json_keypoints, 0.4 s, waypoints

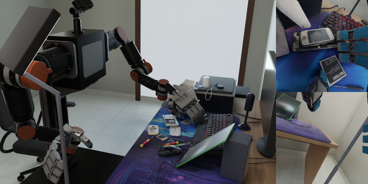R 277 -485 104, 93 0 -36, 12 94 31, 141, tips -102 -34 149, -164 -200 127, -135 -219 125, -105 -237 123. L 613 186 20, 26 46 -85, 95 -28 14, 48, tips -100 61 138, -106 127 140, -76 138 136, -46 147 129. Camera 847 -1352 754, -32 88 -34, 94 34 0
{"right": {"points": [165.3, -484.7, 146.6, 267.8, -561.0, 78.8, 287.0, -408.6, 128.7], "thumb": [-101.6, -33.7, 149.5], "index": [-163.8, -200.4, 127.1], "middle": [-134.6, -218.7, 124.7], "ring": [-105.3, -236.8, 122.9]}, "left": {"points": [581.8, 130.9, 121.8, 645.3, 176.9, 24.8, 580.8, 196.1, 15.5], "thumb": [-100.4, 60.7, 138.4], "index": [-106.1, 126.5, 139.7], "middle": [-76.5, 137.6, 136.5], "ring": [-46.3, 146.7, 129.5]}}

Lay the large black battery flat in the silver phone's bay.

{"right": {"index": [-163.9, -200.5, 127.0]}, "left": {"points": [582.4, 130.6, 125.2, 645.8, 177.2, 28.3, 580.7, 196.8, 19.4], "thumb": [-100.4, 60.6, 138.4], "index": [-106.2, 126.6, 139.8], "middle": [-76.0, 136.8, 136.2], "ring": [-46.2, 146.6, 129.4]}}
